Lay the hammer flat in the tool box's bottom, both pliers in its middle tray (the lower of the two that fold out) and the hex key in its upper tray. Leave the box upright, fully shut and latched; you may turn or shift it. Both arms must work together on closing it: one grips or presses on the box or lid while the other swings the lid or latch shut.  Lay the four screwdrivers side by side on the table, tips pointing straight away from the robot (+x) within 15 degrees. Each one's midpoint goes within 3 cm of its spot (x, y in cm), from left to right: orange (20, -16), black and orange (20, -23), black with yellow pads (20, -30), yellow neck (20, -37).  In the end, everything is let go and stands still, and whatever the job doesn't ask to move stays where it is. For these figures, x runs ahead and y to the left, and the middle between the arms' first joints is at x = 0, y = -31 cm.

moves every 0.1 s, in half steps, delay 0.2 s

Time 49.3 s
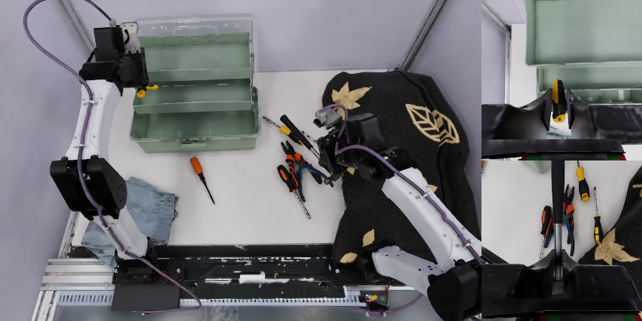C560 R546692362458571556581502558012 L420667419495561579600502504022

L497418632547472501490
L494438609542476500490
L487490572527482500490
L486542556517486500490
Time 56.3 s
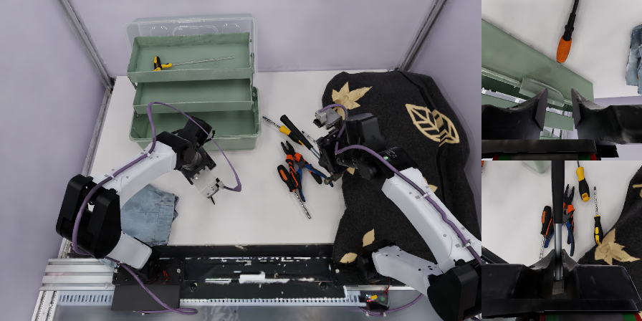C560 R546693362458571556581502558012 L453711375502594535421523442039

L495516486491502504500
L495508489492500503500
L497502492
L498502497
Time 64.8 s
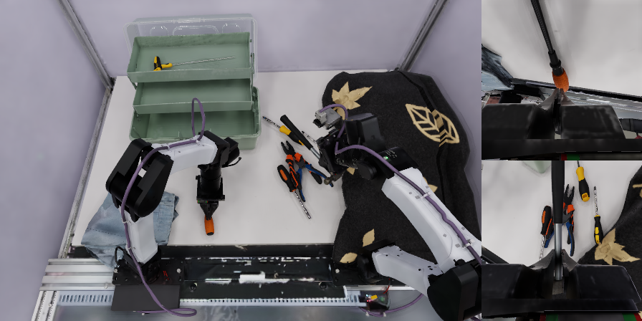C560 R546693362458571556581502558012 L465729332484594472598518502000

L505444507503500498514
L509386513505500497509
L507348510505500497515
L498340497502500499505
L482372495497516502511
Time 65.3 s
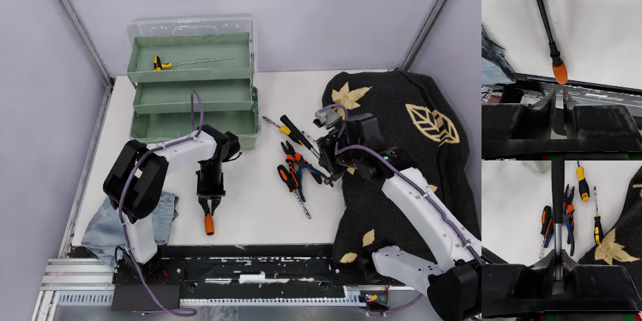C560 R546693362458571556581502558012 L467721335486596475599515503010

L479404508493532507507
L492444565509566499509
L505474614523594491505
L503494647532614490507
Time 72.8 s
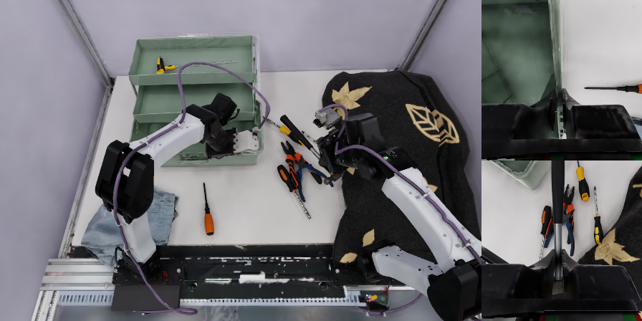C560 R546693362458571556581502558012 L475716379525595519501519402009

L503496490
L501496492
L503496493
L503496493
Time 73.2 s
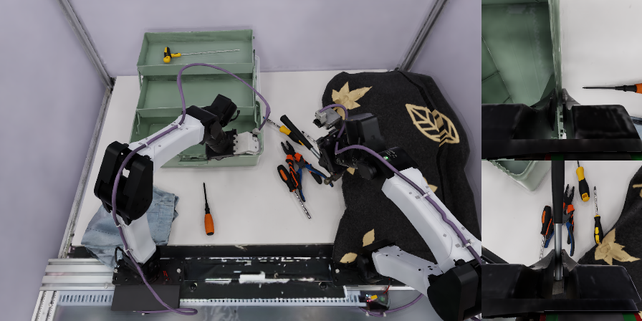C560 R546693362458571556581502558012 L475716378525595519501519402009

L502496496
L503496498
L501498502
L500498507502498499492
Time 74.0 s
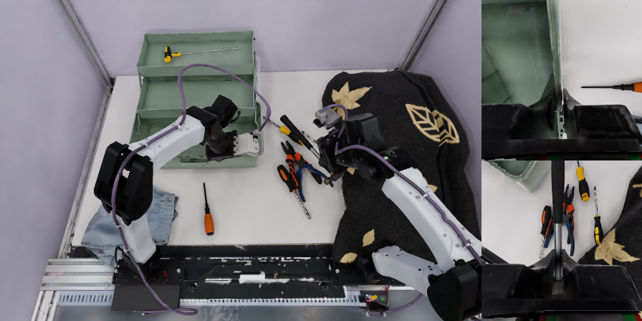C560 R546693362458571556581502558012 L476716376525595517499518402022

L506386543516494491500
L505378538517494493500
L487396524509490496500
L474414511503486498500
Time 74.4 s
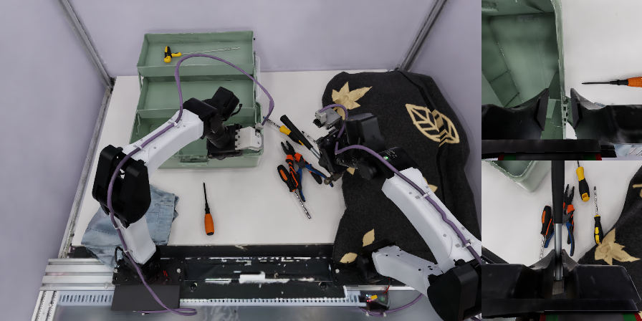C560 R546693362458571556581502558012 L478704378528594520498521402036

R451460535515482504490 L433446508496472491495
R403420571529464509490 L396468505493456483495
R364408591534448513490 L362468516498442472491
R345406597538438515490 L347462529503432469494
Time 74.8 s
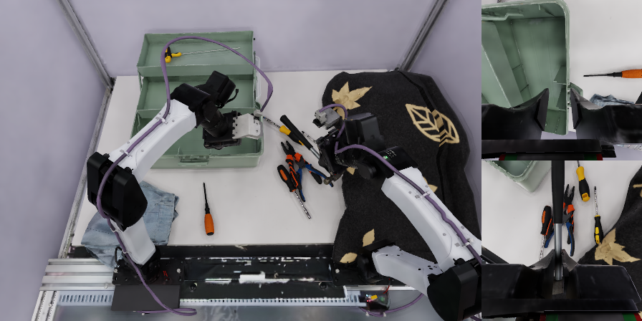C560 R545692363457571555580502560012 L476692377531593522501523403033

R349422584535436515490 L356452542509432464490
R351436570530434511490 L365450548511432463493
R352450560525434507490 L367434557517434461490
R353456552523436506490 L364414567526434460494
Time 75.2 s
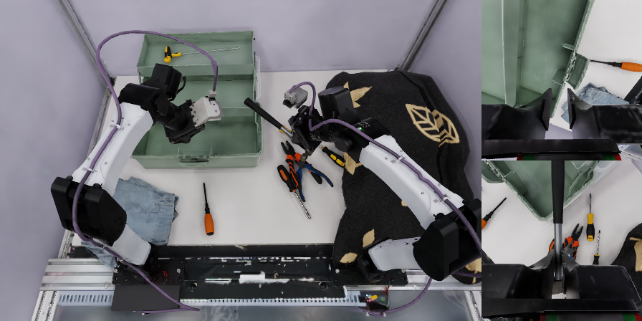C560 R524684377441564549562497578012 L452684378535588533533521408023

R352470543521440502490 L362410568526434460491
R354484536519446499490 L358406566528434460494
R355496531515452494490 L356420560524436461493
R358508527515458490490 L353438552520436462500
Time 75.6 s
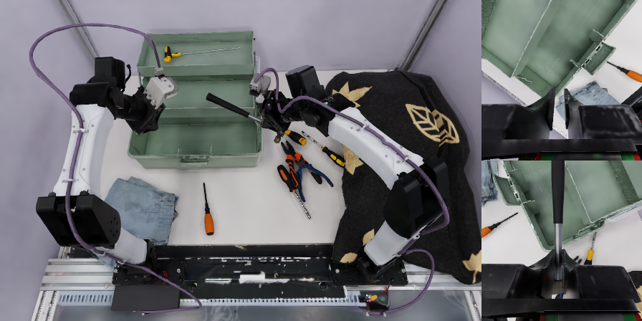C560 R502681387429560536539491592012 L430674382536579550564518426013

R367512523514462488490 L350448552515434462491
R377514520514466488490 L345458555511434460494
R413534515509474489490 L386482551508452470500
R445552509508480490490 L426500540503468480500
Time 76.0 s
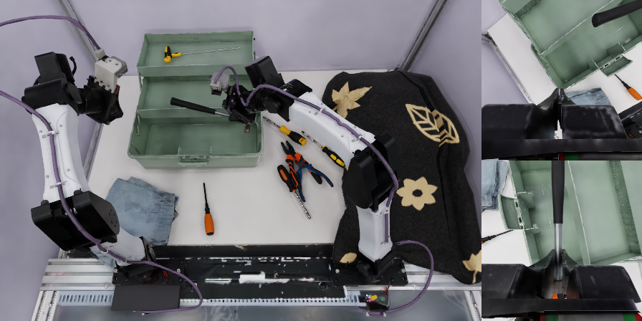C560 R479684394425561526520484597012 L409664385529569566587510451000

R489590491498488484490 L463506531502484489500
R511614480493492480490 L475502530505490494500
R512588482494494485490 L472502530505490497500
R505552487499494491490 L470504531505490497500
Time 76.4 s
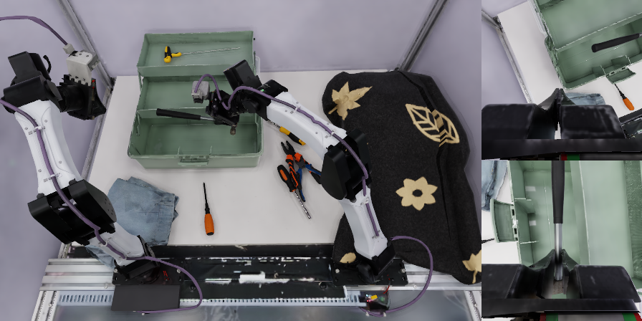C560 R470694395427565520510482598012 L400663386526567570593501464000

R493508497504494499490 L470504531506490498500
R492488499507494503490 L470504531506492498500
R492488496507494503490 L471504528504492499500
R492488496505496504490 L477502523504494499500
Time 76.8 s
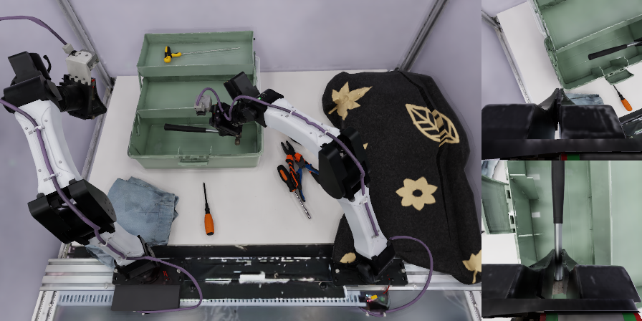C560 R472704394431570516509486599012 L400663387526566570594500465000

R492490496504496502490 L483496514504496502500
R495492493 L487486506505498504500
R497490495 L493486500505498504500
R500492497 L496490498
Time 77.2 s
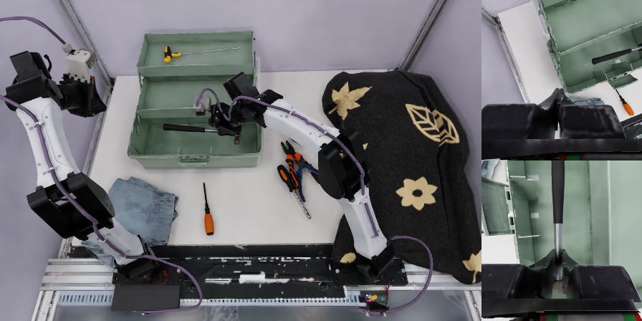C560 R472704394430570517507484598012 L398665390526566571594499467000

R502492499
R502492499 L501500494
R502492499 L501500494
R502492499 L501500494
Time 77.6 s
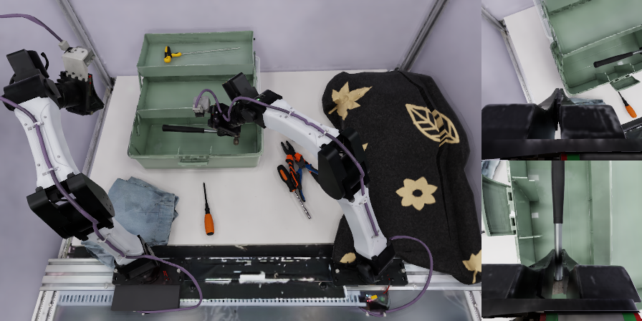C560 R471704393430570516507483598012 L397664391524565572595501468000

R502492499 L501500494
R502492499 L502500496
R502492499 L502500496
R502492499 L502500496
R502492499 L502500496
R502492499 L502502496
R502494499 L502504496
R502494499 L500506497
R502496499 L500506497
L500508497
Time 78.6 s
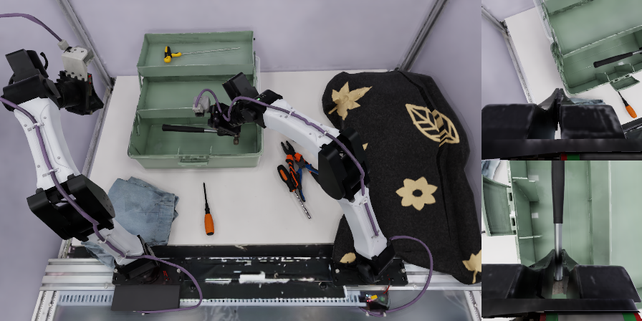C560 R471703393430569517507483598012 L397663390524564573595501468000

L500508497
R500504497 L500508500
R500504497 L500504500
R502504499
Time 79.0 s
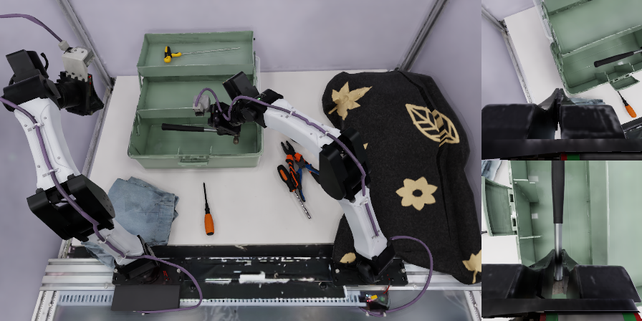C560 R471702393430569517507483598012 L398663390524564573595501468000

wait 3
R494526502498500497490
R488550504495498496490
R481562511495498496490
R472574520495496496490
R469590522494496495490
R466596524494496495490
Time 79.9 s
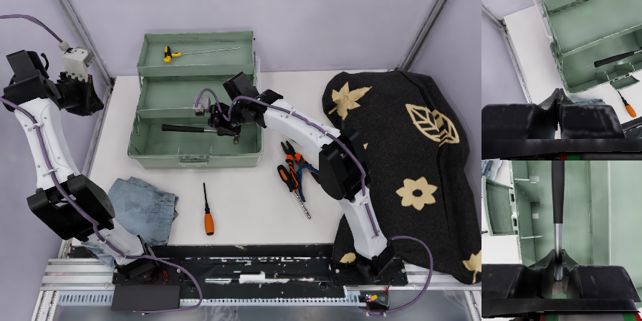C560 R471703393430569516506484598012 L397664390524565572595501468000

R472592520494496495490
R474582516494494499490
R479580512493494497490
R484584509493494497490
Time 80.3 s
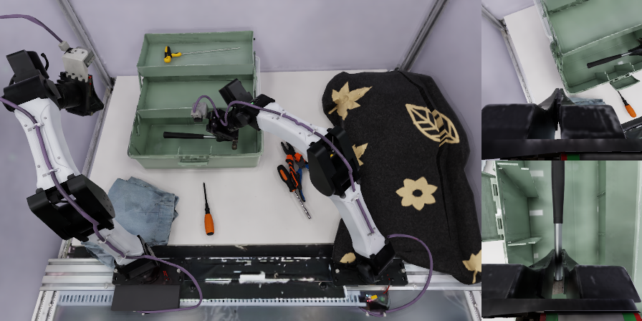C560 R469715395432573512505489599012 L397664390524565572595501468000

R495600506491496491490
R507614503489498488490
R507596503492498489490
R504578502494498492490
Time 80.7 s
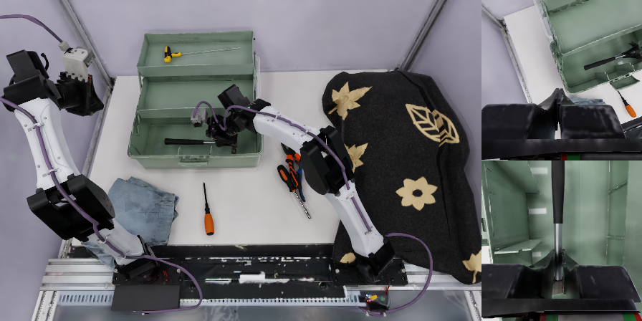C560 R468723394433574508503492600012 L397664390524565572595501468000

R501558502495498493490
R500550503497498495490
R500550503497498495490
R500550503497498495490
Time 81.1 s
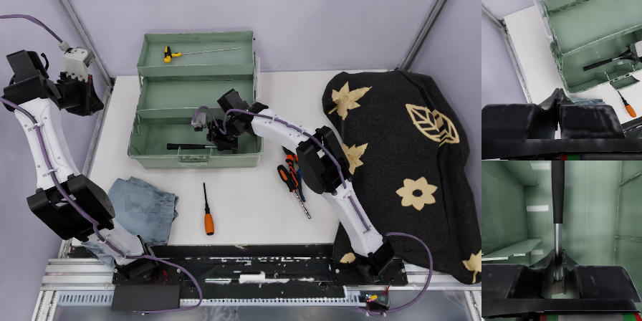C560 R469727394435576506503494600012 L397664390524565572595501468000

R500546503497498495490
R500530503
R496504505
R498490504
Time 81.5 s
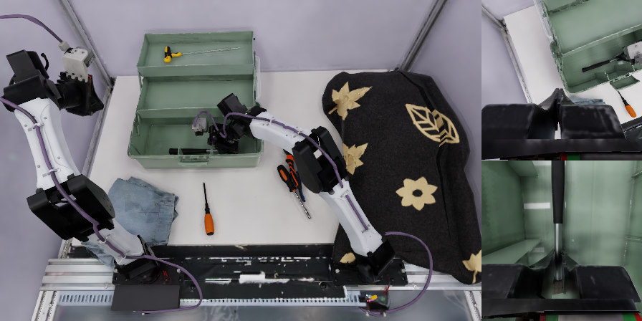C560 R469734394437577504502496600012 L397664390524565572595501468000

R500492503
R501494502
R500496500
R500496500
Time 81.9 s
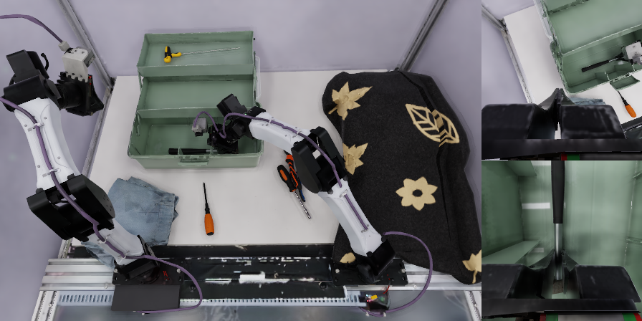C560 R469734394436577504501495600012 L397664390524565572595501468000

R501496502
R500496500
R500496500
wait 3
R502498499500502500516
R502498499500502500516
R502498499500502500515
R503500498
R505502497
R505502497
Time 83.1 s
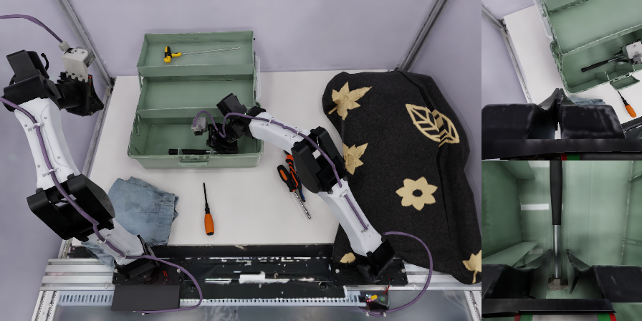C560 R468733395436576505501494600027 L397664390524565572595501468000

R505502497
R507456495503502500500
R507410495505504504500
R507376493508504504500
R510360493509506506500
R511366495508506504500
R514382492506508501500
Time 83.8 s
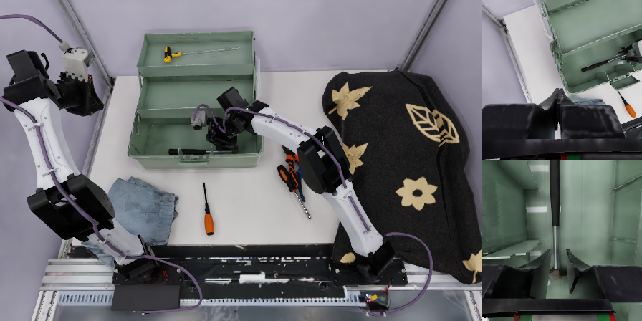C560 R468722395433574508502491600027 L397664390524565572595501468000

R524402488502508499500
R533414481500508497500
R571440469498506494500
R605456465499506496500
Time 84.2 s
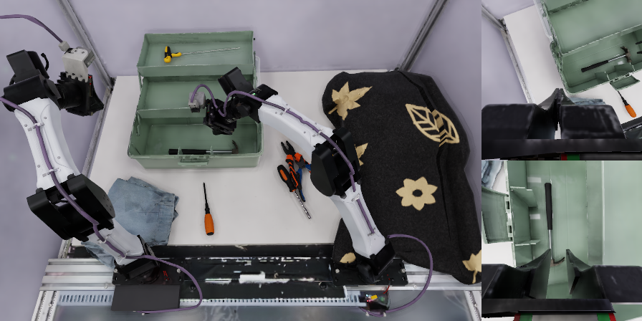C560 R468701395429569514505485599027 L397664390524565572595501468000

R640480455498504494500
R656492461
R651496465 L552496488503516505514
R643500460502496499500 L605492475504534509508
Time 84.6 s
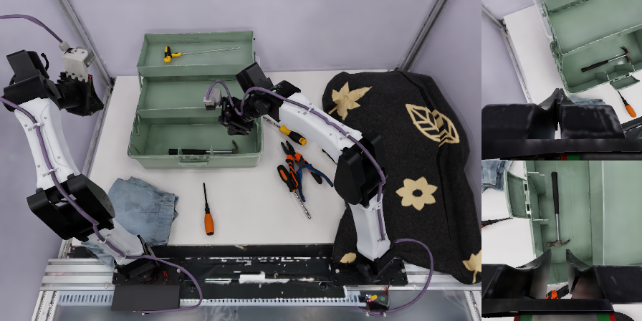C560 R484692388431571516508486599027 L397664390524565572595501468000

R637500455498510501500 L649494461505546514512
R636498453495524503500 L669488455507554517500
R638496449490552507500 L662492452507554517511
R638490452487576509500 L651502455504552517508
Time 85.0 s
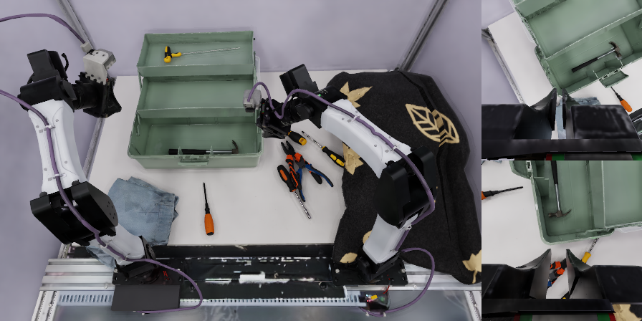C560 R509688382432570521515485598027 L413664388533565568588503454010

R640490455482596510500 L648514457502550516512
R646494461480610509500 L647518458500548517507
R652500466475616510500 L646520461500548517512
R658508467471620508500 L646520464500548517508
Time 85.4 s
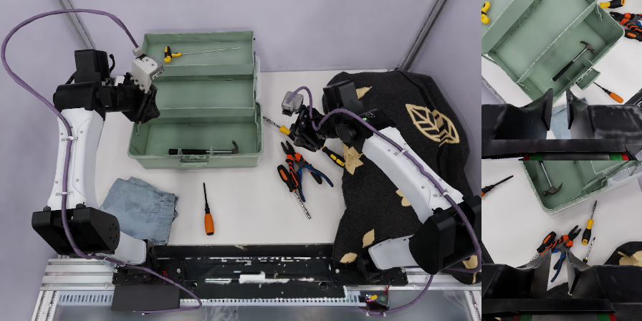C560 R531682373439567542547488587027 L440662382548566558570510430023

R664516465470616506508 L642520466503548518512
R668526460469612505508 L643518470503546518507
R672534462471602504520 L640520477507548517510
R673534464474594501515 L639520483510550515506
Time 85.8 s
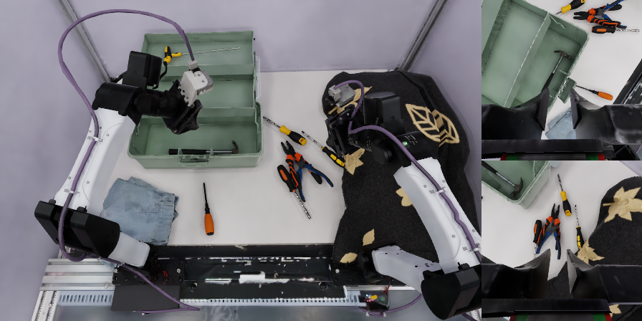C560 R554675368464564567586496550032 L466665375558570541546513412036

R669534466477586502524 L634538486515556511500
R666530469478580501515 L635554493520562508500
R663526471480578502524 L635566498523568506500
R661520472482576503515 L641570499526574502500
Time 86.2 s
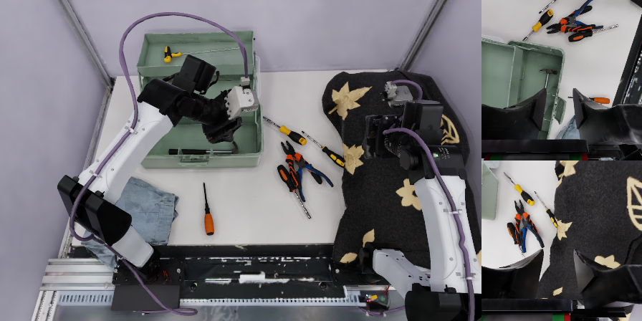C560 R581674363496567574600501504058 L489671370562575524518516403043

R612514485486552500510 L647574497524578500500
R563514495488528501500 L651568496525580494500
R518518502488510501500 L656558495526582492500
R510518503490504502500 L655554491525582490500
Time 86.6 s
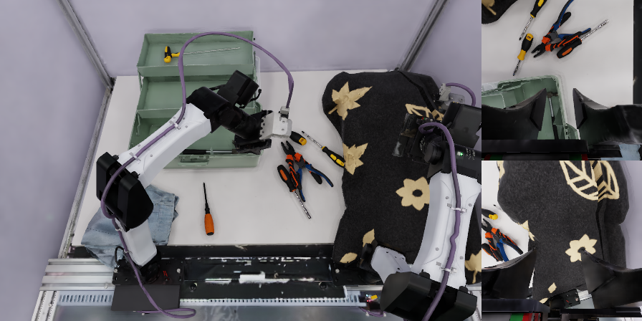C560 R603674358521569569595501469077 L510686369562578507483521404043

R508516504490504502500 L641558491522574489500
R508516504490504502500 L620568489517566493500
R507516503491504501500 L580578492509544496500
R507510500493504500500 L556582500504528495500
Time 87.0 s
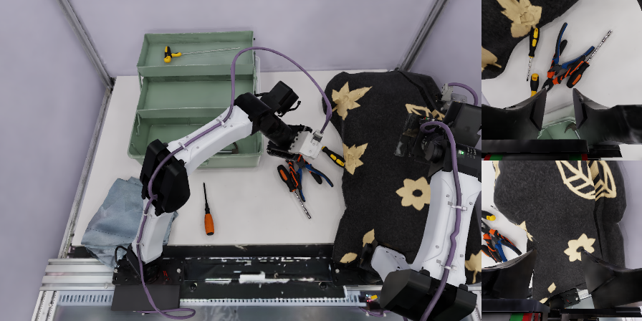C560 R604675358522570567595501468077 L533698369563577492451531419043

R503504498 L529552499501516494500
L520522498501510492500
L514504492500508493500
L510500490498506494500
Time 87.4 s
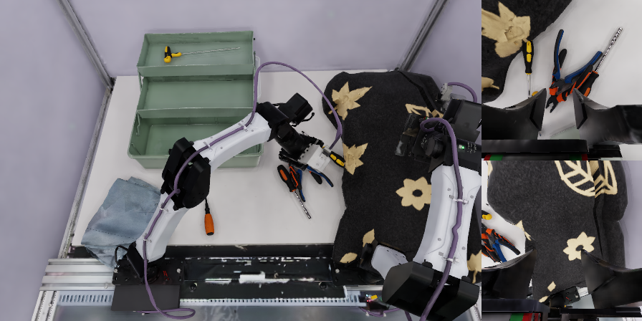C560 R605676358523573564594501466077 L541710370561578486441533426043

L506502488498506494500
L506502488497506495500
L504502488498506497500
L504494492
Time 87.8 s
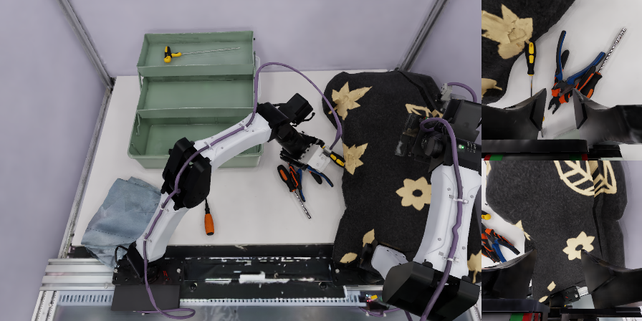C560 R605676358523573564594500466077 L542710370562577485440534427043

L503494493
L502496496
L500496497
hold
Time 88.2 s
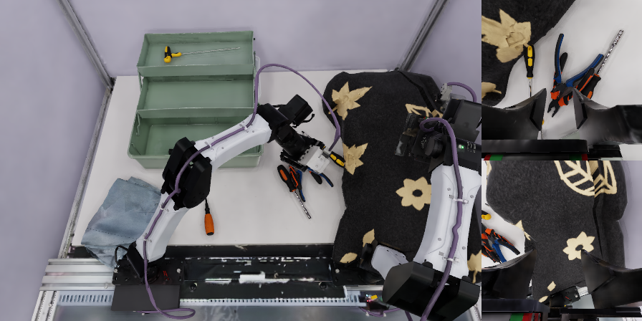C560 R605676358523573564594500466077 L542711369562576483439534428043

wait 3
L517500500502498499500
L534502500503498498500
L529510499
L521516502500496500500
L507522510500494503500
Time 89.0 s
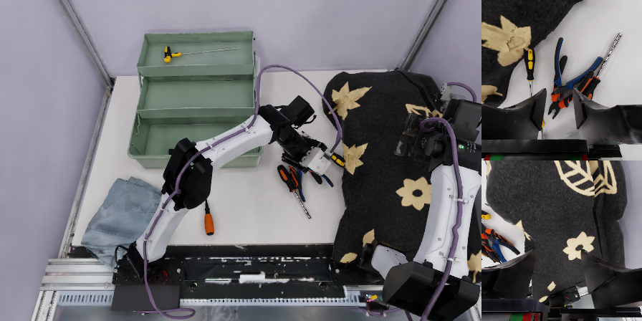C560 R605676358523573564594500466077 L544710367563576483438535429043

L499524513496494505500
L505550518498494504500
L514574524498494504500
L518586526498494504500
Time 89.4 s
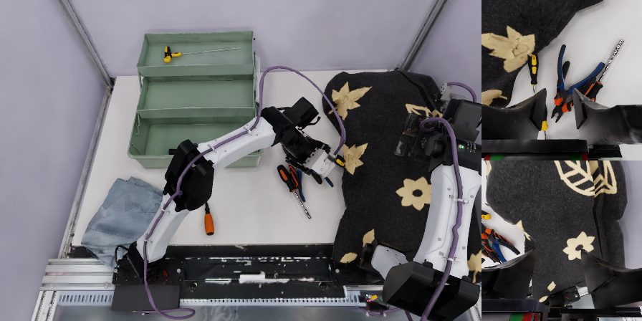C560 R605676358523573564594500466077 L546710367564575483438536430043

L518594526496494505500
L513582522496494505500
L513566522498494504500
L515552521501494502500
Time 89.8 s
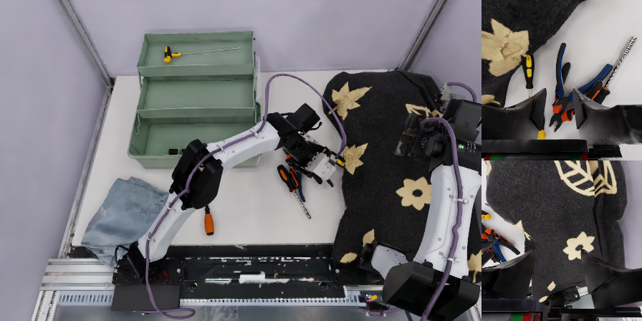C560 R605676358523573564594500466077 L549720368563576482438535430043

L516548523501494502500
L512534521502494499500
L510524518503494500500
L506514515502494499500
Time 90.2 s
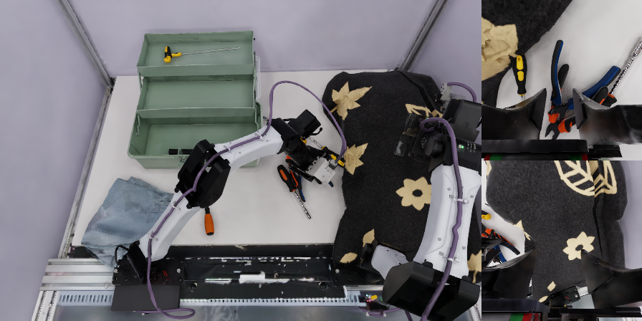C560 R605676358523573564594500466077 L550727369562576482438534430043

L505512514501494502500
L501512512500494503500
L500514510500494503500
L500512510500494503500
